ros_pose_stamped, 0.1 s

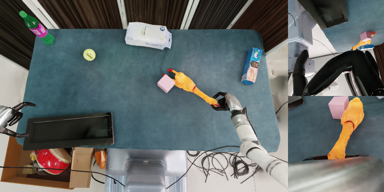R 475 -344 64, 23 80 -55, 91 -38 -16, 24, tips -15 96 115, -31 119 140, -31 76 88, -43 82 70, -59 83 59. L 369 449 268, -4 -76 -65, 97 -18 16, 104, tips 31 65 137, 45 159 139, 41 79 87, 54 82 72, 65 80 56. Camera 300 -8 899, 25 2 -97, -1 -100 -2
right_pose: {position: {x: 0.4748, y: -0.3442, z: 0.0640}, orientation: {x: -0.753, y: -0.457, z: -0.349, w: 0.319}}
right_gripper: {position: 0.0241}
right_thumb: {thumb_x: -0.0150, thumb_y: 0.0965, thumb_z: 0.1153}
right_index: {index_x: -0.0313, index_y: 0.1185, index_z: 0.1400}
right_middle: {middle_x: -0.0311, middle_y: 0.0757, middle_z: 0.0879}
right_ring: {ring_x: -0.0433, ring_y: 0.0823, ring_z: 0.0704}
right_little: {little_x: -0.0595, little_y: 0.0833, little_z: 0.0585}
left_pose: {position: {x: 0.3689, y: 0.4489, z: 0.2676}, orientation: {x: 0.721, y: 0.553, z: -0.270, w: 0.320}}
left_gripper: {position: 0.1040}
left_thumb: {thumb_x: 0.0314, thumb_y: 0.0652, thumb_z: 0.1369}
left_index: {index_x: 0.0450, index_y: 0.1589, index_z: 0.1395}
left_middle: {middle_x: 0.0409, middle_y: 0.0789, middle_z: 0.0866}
left_ring: {ring_x: 0.0536, ring_y: 0.0824, ring_z: 0.0717}
left_little: {little_x: 0.0651, little_y: 0.0795, little_z: 0.0559}

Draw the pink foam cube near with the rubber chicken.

right_pose: {position: {x: 0.4689, y: -0.3418, z: 0.0653}, orientation: {x: -0.751, y: -0.461, z: -0.348, w: 0.320}}
right_gripper: {position: 0.0000}
right_thumb: {thumb_x: -0.0152, thumb_y: 0.0962, thumb_z: 0.1158}
right_index: {index_x: -0.0313, index_y: 0.1184, index_z: 0.1399}
